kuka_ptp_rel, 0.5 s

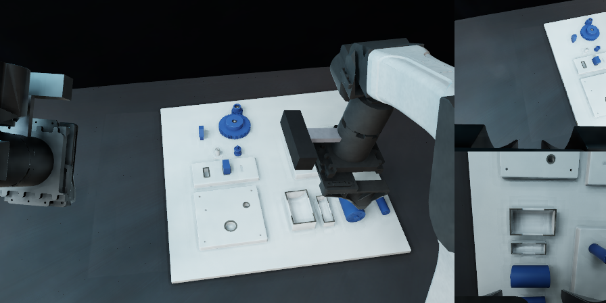R joints -1 103 78 -65 -10 -91, 325 -269 71, 0 17 -98, 100 0 0, 74. L joints -16 73 67 -46 0 0, 297 169 178, 59 -16 -79, -26 -97 0, 30. Camera -112 -3 708, 64 -9 -76, -15 -99 -2

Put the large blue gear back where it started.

R: PTP_REL {A1 1.90, A2 2.86, A3 9.25, A4 0.88, A5 -3.06, A6 14.28}
